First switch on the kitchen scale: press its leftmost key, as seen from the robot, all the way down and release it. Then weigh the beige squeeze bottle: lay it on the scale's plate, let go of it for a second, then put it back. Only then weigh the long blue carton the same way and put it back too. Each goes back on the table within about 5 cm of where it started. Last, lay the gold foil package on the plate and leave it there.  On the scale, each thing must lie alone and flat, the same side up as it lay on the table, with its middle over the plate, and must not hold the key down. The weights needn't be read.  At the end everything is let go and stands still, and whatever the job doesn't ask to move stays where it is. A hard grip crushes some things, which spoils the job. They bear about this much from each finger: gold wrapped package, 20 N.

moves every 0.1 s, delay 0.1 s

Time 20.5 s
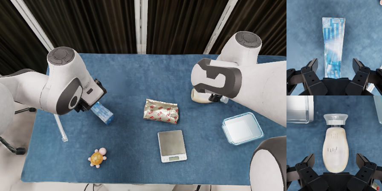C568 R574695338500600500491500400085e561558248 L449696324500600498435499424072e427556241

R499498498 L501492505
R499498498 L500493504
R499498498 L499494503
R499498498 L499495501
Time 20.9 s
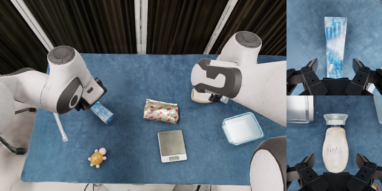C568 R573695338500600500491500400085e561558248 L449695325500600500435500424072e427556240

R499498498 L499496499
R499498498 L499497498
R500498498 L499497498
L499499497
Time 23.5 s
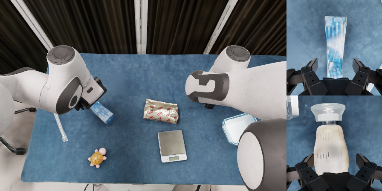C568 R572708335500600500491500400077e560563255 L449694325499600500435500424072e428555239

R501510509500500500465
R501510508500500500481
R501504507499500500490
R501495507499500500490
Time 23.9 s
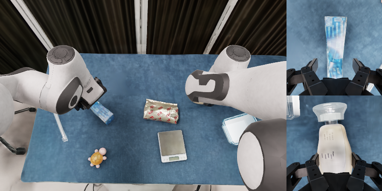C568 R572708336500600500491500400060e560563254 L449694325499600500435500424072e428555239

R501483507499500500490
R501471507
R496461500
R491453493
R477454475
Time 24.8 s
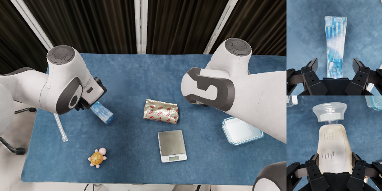C568 R558693325498600499489498401060e558553238 L449694325499600500435500424072e428555239

R440487419501499498490
R444490425502499498490
R449491430503498498490
R458492442503498497490
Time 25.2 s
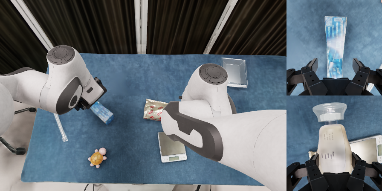C568 R537692300498600497489497401060e556548222 L449694325499600500435500424072e428555239

R465494451503498498490
R476501466503499498490
R484508477503499498490
R493518489503499499490
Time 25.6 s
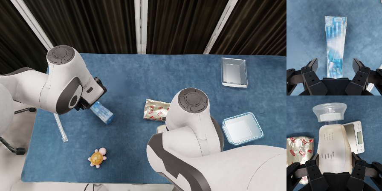C568 R529693288499600498489498401060e555546216 L449694325500600500435500424072e428555239

R498526496
R500529501
R499531502
R498526504
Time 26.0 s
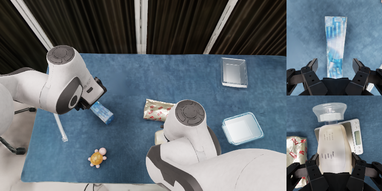C568 R529700286498600500489500401060e553547220 L449694325500600500435500424072e428555239

R498520505
R498512506500499498525
R497506508501498498525
R497503508501498498525
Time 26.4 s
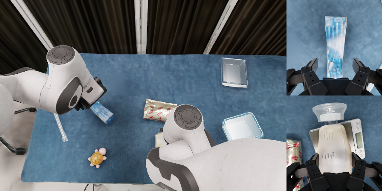C568 R529703286499600499489499401070e552548225 L449694325500600500435500424072e428555239

R498503508501498499515
R499491505
R500478502
R501478501
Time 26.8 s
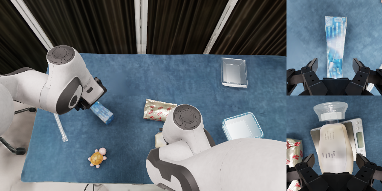C568 R529703286499600500489500401085e552548224 L449694325500600500435500424072e428555239

R501480500
R501485499
R501490498
R502494496
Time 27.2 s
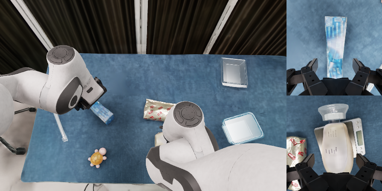C568 R528699287499600501489501401085e553547221 L449694325500600500435500424072e428555239

R502495496
R501495497
R501496498
R501497498
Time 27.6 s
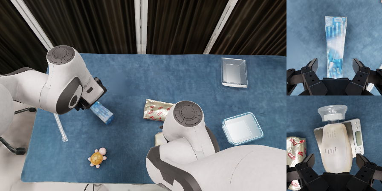C568 R529698287499600500490500401085e554547219 L449694325500600500435500424072e428555239

R501499498
hold
hold
hold
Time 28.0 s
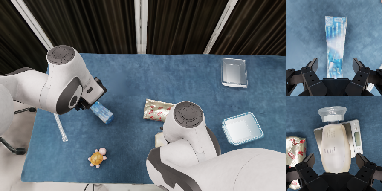C568 R529698286500600500491500400085e554547218 L449694325500600500435500424072e428555239

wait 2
R499508503500499500500
R498516504500497500500
R498522505
R498527505
R498527504
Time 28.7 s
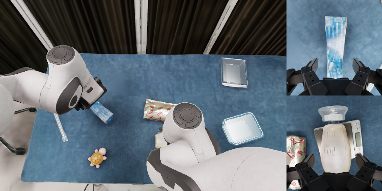C568 R529700286500600501493501400085e553547221 L449694325500600500435500424072e428555239

R499523505
R499517506499500500465
R499512507499500500465
R498509509500500500466
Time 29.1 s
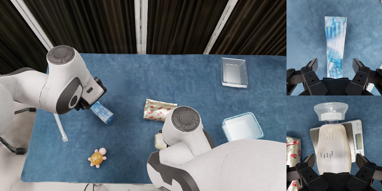C568 R529704285500600500494500400069e552548225 L449694325500600500435500424072e428555239

R498508509500500500481
R499501505500500500490
R501493502499501500490
R500481502499501500490
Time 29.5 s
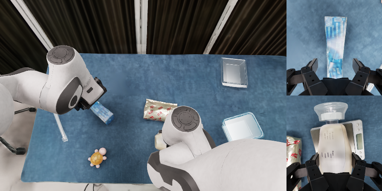C568 R529703285500600500494500400060e552548224 L449694325500600500435500424072e428555239

R500469502
R505460509
R509455516
R521462530501502502490
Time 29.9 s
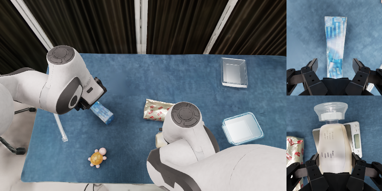C568 R530696286502600499494499400060e554547219 L449694325500600500435500424072e428555239

R532472542501503502490
R546484557500503502490
R555493568499504501490
R559499576499504501490
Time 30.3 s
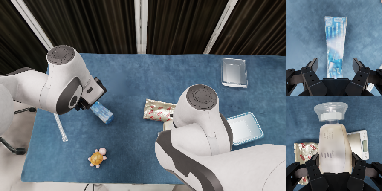C568 R541688299500600502492502400060e558546217 L449694325500600500435500424072e428555239

R559505580498503501490
R555510578498503501490
R550513575497503501490
R540519566497503502490
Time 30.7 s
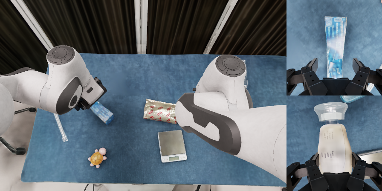C568 R559688320502600502490502401060e559550229 L449694325500600500435500424072e428555239

R532524557498503502490
R521530544498502503490
R513533533498502503490
R505536522499501504490
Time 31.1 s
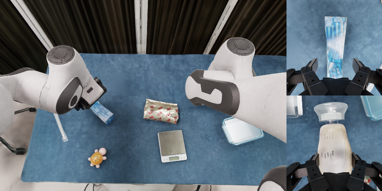C568 R569695333503600500488500401060e559556244 L449694325500600500435500424072e428555239

R500538516500501504490
R497535512501501504490
R495532510501502504490
R495524510501502504490
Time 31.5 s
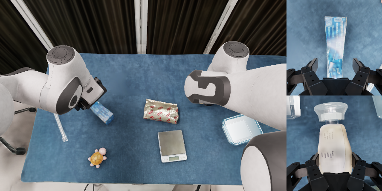C568 R570704334503600499488499401060e559561251 L449694325500600500435500424072e428555239

R495518511501502504490
R496510511501501504525
R496506510502501504525
R495505507501501504525
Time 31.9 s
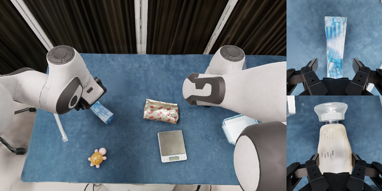C568 R570707334504600499488499401070e559563254 L449694325500600500435500424072e428555239

R495506505501502504516
R495506504501502504500
R495506504501502504500
R495506504501502504500
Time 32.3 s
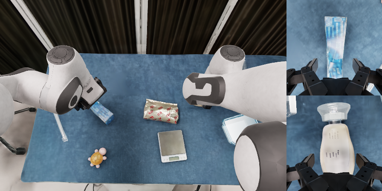C568 R570707335503600499488499401085e559563254 L449694325500600500435500424072e428555239

R495506504501502504500
R495506504501502504500
R497506504501501503500
R499505504
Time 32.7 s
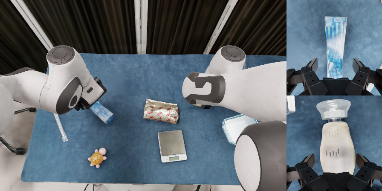C568 R569708335501600500487500401085e559563255 L449694325500600500435500424072e428555239

R500503503
R500501503
R499499502
R499498502
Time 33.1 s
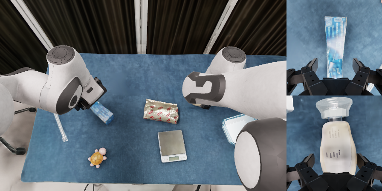C568 R569709335500600500487500401085e560564255 L449694325500600500435500424072e428555239

hold
hold
hold
hold
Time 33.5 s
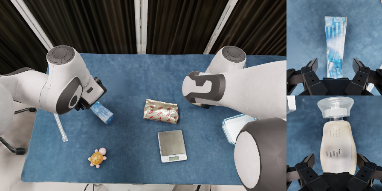C568 R569709336500600500487500401085e560563255 L449694325500600500435500424072e428555240

hold
R500488499 L500510501
R500477499 L499519501
R500452498499500500460 L499531502
R501430496499501500460 L497539503
R506411491500501500460 L497539504
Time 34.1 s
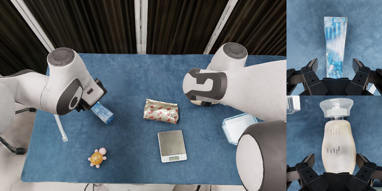C568 R568702337499600500487499401069e560560250 L449699324501600500435500424072e426557243

R512400484500501499473 L499535504
R526405471500501498489 L500525505
R539414459500501497500 L500516506
R555441444500501496500 L500508506502500503464
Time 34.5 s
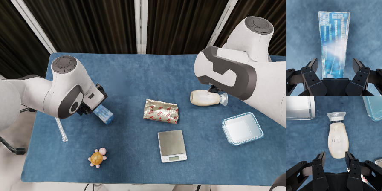C568 R574671335497600501485500401042e562551232 L449708324503600498435500424072e424562249

R567464433499501496500 L499503505502500503464
R573486425499501497500 L498502504502500503465
R574499422498500497500 L498502503502500503479
R570509425499500497500 L498494503502500503494
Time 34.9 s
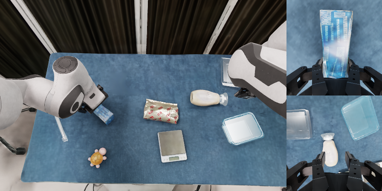C568 R593665321497600501484500401042e565547220 L449708325503600499435501424036e424562250

R565514430499500497500 L498486502502500503500
R549524444500500497500 L505474498501500503500
R535533456500499497500 L512463494501499503500
R517535471500499497500 L530454483500497503500
